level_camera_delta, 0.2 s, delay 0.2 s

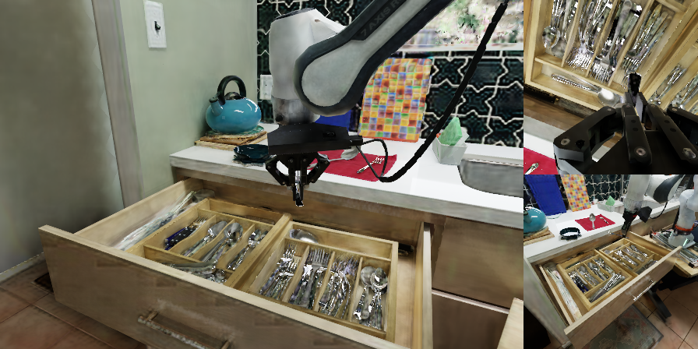R 78 268 627, 8 98 18, -100 8 0, 12. Camera 298, 0 34 94, 100 0 0

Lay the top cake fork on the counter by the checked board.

R567439567501478492488
